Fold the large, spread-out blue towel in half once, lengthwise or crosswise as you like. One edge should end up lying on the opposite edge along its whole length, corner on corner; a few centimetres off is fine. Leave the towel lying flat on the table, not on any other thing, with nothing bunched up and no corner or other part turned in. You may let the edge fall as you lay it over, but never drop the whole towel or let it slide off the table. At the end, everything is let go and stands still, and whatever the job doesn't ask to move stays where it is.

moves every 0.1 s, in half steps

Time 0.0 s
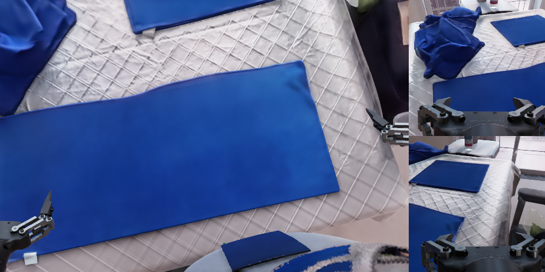C577 R582701317459557571586499550103e617654174 L419703274501560580600501497104e466667140

R480508506496488501460 L506508515496512498460
R459516514490478500460 L510514529491524497460
R432526527484462499460 L513524551485540496460e323498536
R409534533481450501460e632490664 L518534565481550494460e282482564
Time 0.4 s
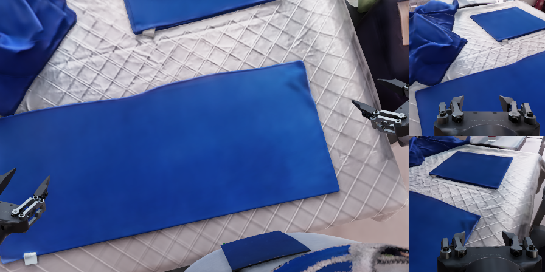C577 R571705320445563556574505567057e629655190 L422706282521566573597497475056e443666146

R405536538480446499472e628472698 L516540569477554494472
R410544535478446496484 L515542568476554493485
R411540539479446497495 L511540570478552493500
R415540541481448496500e528464728 L509540569478552493500
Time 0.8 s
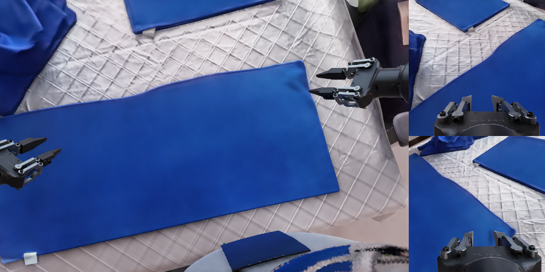C577 R549713326430569519542517589035e646652233 L428714296550573546578485439035e405659173

R417540545481448496500e478502709 L507540570477552494500e387444686
R414540544479446497500e430550691 L502536574477552494500e434478700
R402540552479444497500e389568692 L504536577477556494500e479512718
R399536557479442497500e363550693 L507534588477558494500e497486740
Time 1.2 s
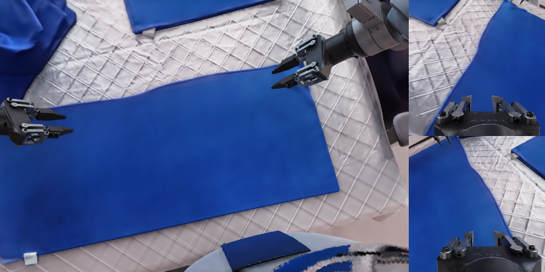C577 R530721331431569480504531595035e633658270 L433721309566575512548470417035e392655210

R416526555482454498500 L505528581479548495500e497432725
R436528548485464496500 L494526569482542498500e507382716
R458522534489476498500 L483522550486532500500e519380681
R470514523492484498500e440472565 L478518542488526503500e536386662
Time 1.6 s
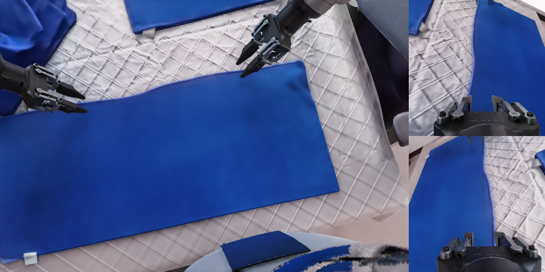C577 R517725338440566456480541589035e610661294 L438726319570570486523460411035e394642244

R493510515496494498500e477472537 L467508530493512507500e527422600
R501506512 L464504518498504511500e513460544
R503502505 L479500505
L499502498
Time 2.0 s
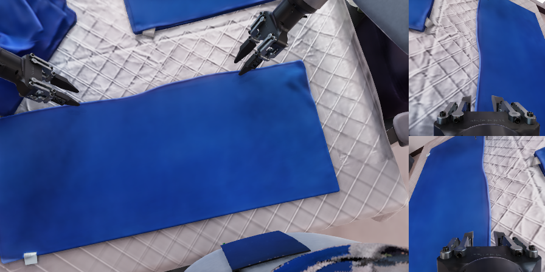C577 R516727339441567454479542588035e608658298 L434726322567572483521459411035e396634255

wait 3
R501504497 L499504498
R502508496 L499508498
R503510493 L499512496
R503508493e511478509 L501510497
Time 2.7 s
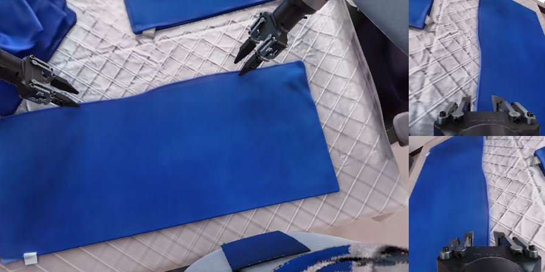C577 R516727339440566455479542588035e608658298 L434728322567572483522459411035e397634255

R502508492e513472513 L502510496e504490509
R507510495 L503510498e503488512
R504510495 L499512496
R502506496 L502506499
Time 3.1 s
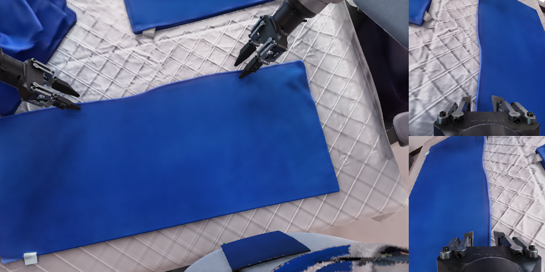C577 R517729338441567455479541589035e610654299 L434730321567573483522459411035e397632255

R501510494e506484508 L503508498
R503512493e506480508 L503510498
R508512497 L504510495e505494511
R503510498 L505510497e505490511
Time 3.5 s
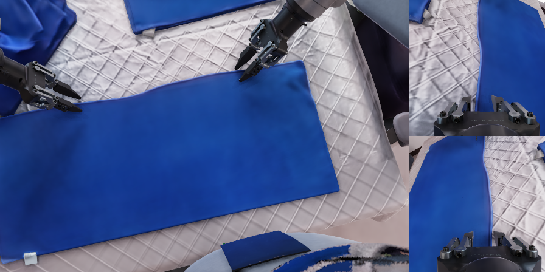C577 R517731337441567455479542588035e610652300 L434731320567572483522459412035e397632256

R501510497 L502510496
R501512494 L502512496
R500500500 L500500500
hold
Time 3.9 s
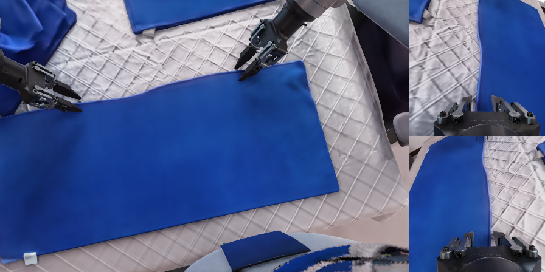C577 R517731337441566455479541589034e610652300 L434731320567572483522459411034e397631256

hold
hold
hold
R500502500501500502466 L500502500500500500466
R500504500501500502466 L500504500500500500466
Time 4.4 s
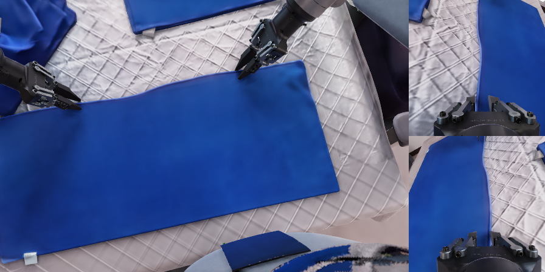C577 R517731337441567455479541589016e610652300 L434732320567572483522459411016e397631256

R500504500500500500478 L500502500502500499478
R502502499500500500492e502492503 L502500499502500499492
R502500499500500500492 L500500500500500500492
R500500500500500500492 L500500500500500500492
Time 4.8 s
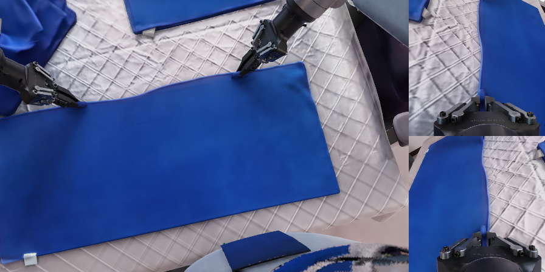C577 R517731337441567455479541589009e610652300 L434732320567572483521459411009e397632256

hold
hold
hold
R501488497515500504492 L502488499517500503492
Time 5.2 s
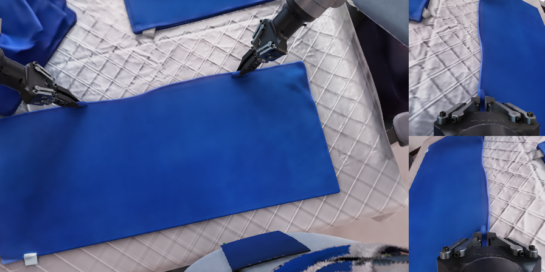C577 R517731338440567457479539590009e612651299 L434732320566573485522461410009e396630254

R501476494532500507492 L501474497532500507492
R501464487537498508492 L505462489536500507492
R505466482537498508492 L508460487536502507492
R506462481537498508492 L509458484537502508492
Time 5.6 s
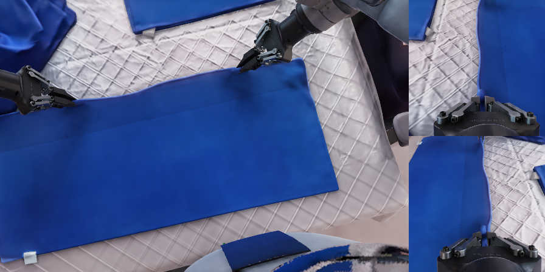C577 R517724337435572476478513597009e626647291 L434725320562578505524487404009e386623236

R507460478536498507492 L509454484537502508492
R506452477536498507492 L509448477537502508492
R507448471539498507492 L509442474537502508492
R510446464539498507492 L512438468536502507492
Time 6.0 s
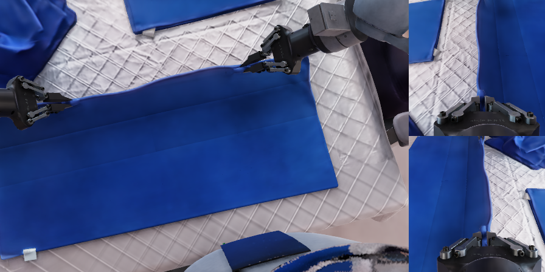C577 R517714333431572496477484596009e638640280 L435714316557578527524516404009e381617214

R512446458536500507492 L513440462537502508492
R512448450536500507492 L514444454537500508492
R514452447536498507492 L515448448537500508492
R514460439536498507492 L517456443537500508492
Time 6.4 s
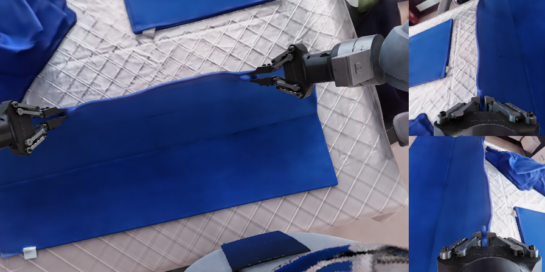C577 R520703325426566515479456588009e648628267 L437703307552570548522544413009e383613189

R515468437536500507492 L518464437534500508492
R516478428533500506492 L517474433532500507492
R517482425531500506492 L519478432533500506492
R513492448517500503492 L513490452519500504492e527464448
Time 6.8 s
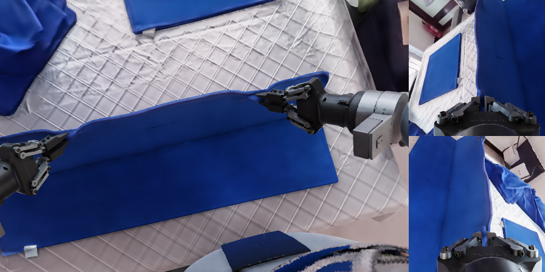C577 R522697312423556531482435574009e654614257 L440697295548559564518565426009e391608168

R513500448518500505492 L512498450518498505492e525458461
R515498441529500507492 L514496442529500507492
R513506440517500503492 L512504443518498502492
R512512446518500505492 L511510449518498502492
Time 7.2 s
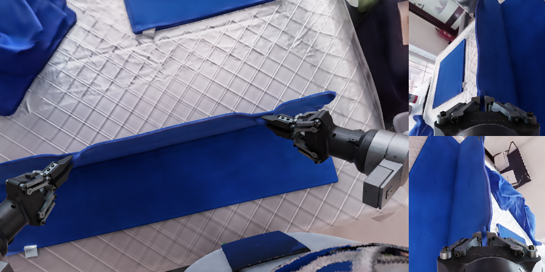C577 R525696303421547540485422561009e654609254 L442696285546549574515578439009e395602161

R514514439529500507492 L513512440529500507492
R514522447517502503492 L512518446517500503492
R512526450518502505492 L509524453519498504492e490492517
R512528446530500509492 L510528447532498507492e472506541
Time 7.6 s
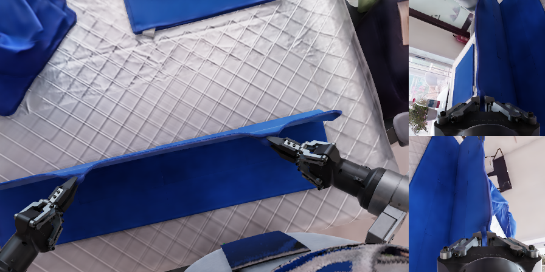C577 R527699293419534549489411544009e654614255 L444698275544535583511589457009e396600161

R512534453517500503492 L511534452517500503492
R510534462518500502492 L506536459517500503492
R510532462529500507492 L507534461529500507492
R510536464517500503492e498556482 L507538464516502506492
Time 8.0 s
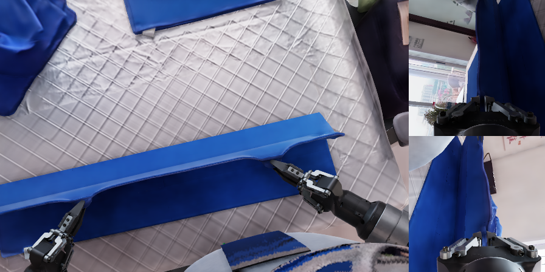C577 R529705284418522553493405529009e653626256 L446704267542522588508596472009e388606174

R509532474517500503492e496550476 L505534472515502504492
R507526478523500506492 L504528478522500504492
R509536477519500504492 L507536471519502506492
R507524485511500502492 L504526478511502505492
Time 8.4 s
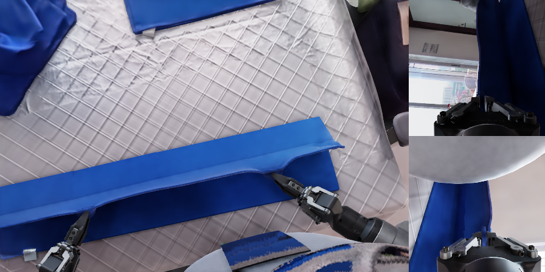C577 R530709280418512555496401515009e651636252 L447708263541510590506599487009e382618195

R505520489510500500492 L505524482508502504492e498540543
R503516491513500501492 L501520487509502503492e500542532
R505518489511500502492 L500520490509502503492
R503516491508500502492e495522479 L500518493508500504492
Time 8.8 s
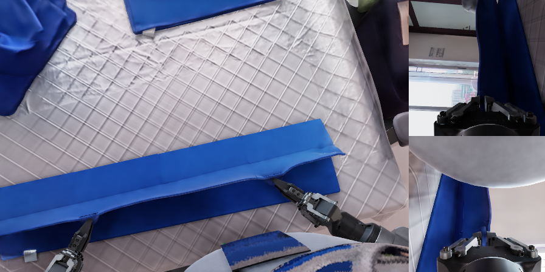C577 R530712278417506556498400507009e650642250 L448711261542504591503600494009e382626203

R504514492507500500492e497518478 L500516493507500503492
R504512495507502500492 L502512492507500503492e504524492
R504510495508500502492 L500512493507500503492e506520477
R501510494507500503492 L497512492507500503492
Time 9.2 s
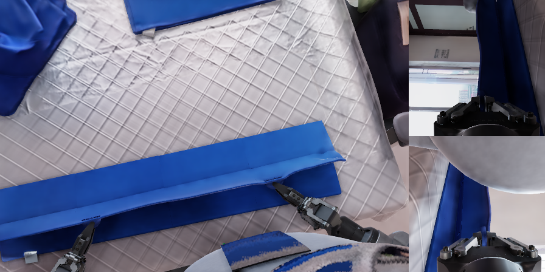C577 R530714277418502557499400502009e649645248 L448713259542500591502600499009e382631202

R501508497 L498510494
R502504499 L499506498
hold
hold
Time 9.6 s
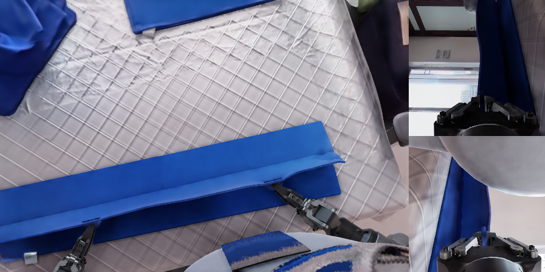C577 R530715277418501557499400501009e649646247 L448714259542499591502600500009e383632201

hold
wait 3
R505500497502500499526 L495502496500500500526
R508500494502500499526 L494502492500500500526
R525500483500500500521 L484498472500500500521
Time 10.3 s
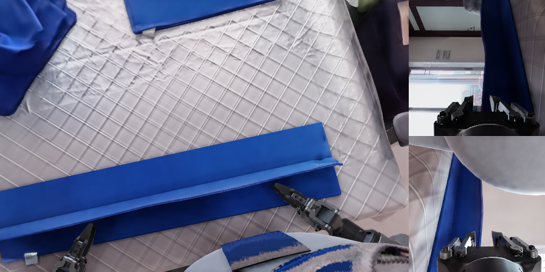C577 R532714276418501557499400500030e649645247 L447714258542499591501600501031e383631199

R540496473498500501506 L473494458500500500506
R555488474 L457488452
R557478480e519450492 L453478457
R546476486e516454491 L456478464
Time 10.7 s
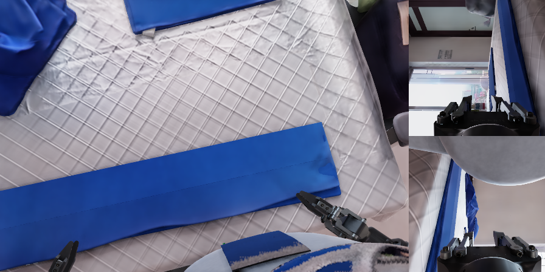C577 R543712272418501557499400500033e652636247 L440711250542499591501600501034e384623188

R545452496483498497500 L454456471482500495500
R554428504469500494500 L446432474466500492500
R528446502479500497500 L470448489479500495500
R497478495492500503500 L505480497495500496500
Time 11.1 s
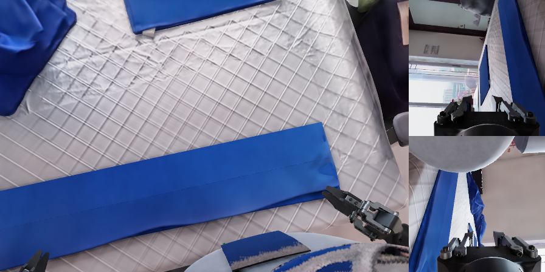C577 R551702273418511556496401513033e655619252 L431702246542511590503599487034e383606190

R493496497 L509498499
R498500497 L503498498
hold
hold
